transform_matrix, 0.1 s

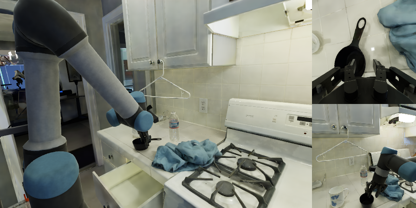R 464 131 58, 27 17 -95, -28 -93 -25, 40. Camera -85 -446 443, 74 64 -21, 65 -76 -6
matrix: 0.920 -0.282 0.272 0.464 -0.335 -0.926 0.173 0.131 0.203 -0.250 -0.947 0.058; gripper: 0.040

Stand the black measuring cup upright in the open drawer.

matrix: 0.922 -0.281 0.267 0.464 -0.334 -0.927 0.174 0.135 0.199 -0.250 -0.948 0.040
